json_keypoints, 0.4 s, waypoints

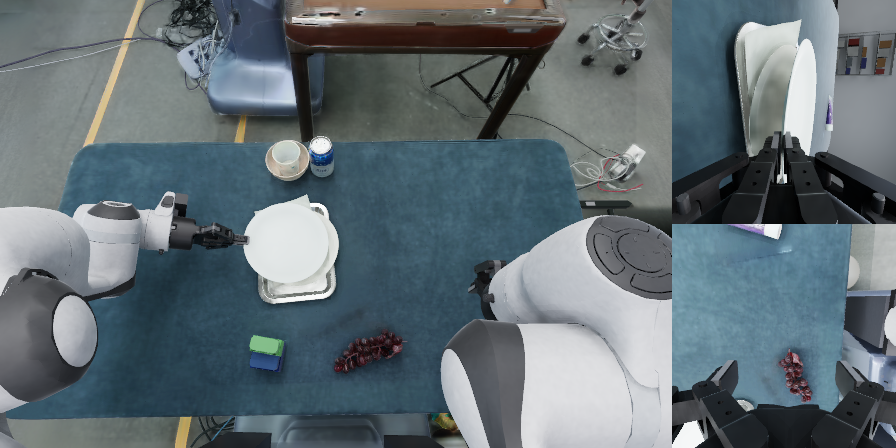R 329 -250 308, -1 -2 -100, -100 -1 1, 85. L 542 210 72, 4 -91 -41, 2 -41 91, 3. Camera 247 -27 884, 39 1 -92, 2 -100 0
{"right": {"points": [330.1, -247.8, 428.5, 381.9, -249.4, 308.2, 277.0, -250.4, 308.8]}, "left": {"points": [537.6, 319.5, 120.2, 542.1, 205.3, 82.0, 541.8, 214.5, 61.2]}}

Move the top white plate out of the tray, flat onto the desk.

{"left": {"points": [538.5, 320.3, 125.4, 542.1, 206.1, 87.6, 541.9, 213.9, 69.2]}}
